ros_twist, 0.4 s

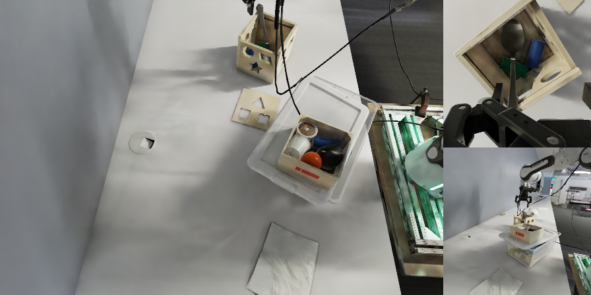R 551 -335 212, 0 -1 -100, 88 48 -1, 88. Camera 628 370 723, 2 -45 -89, -100 -7 1

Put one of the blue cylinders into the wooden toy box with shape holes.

twist: {linear: {x: 0.000, y: -0.001, z: 0.000}, angular: {x: 0.00, y: 0.00, z: 0.00}}
gripper: {position: 0.087}
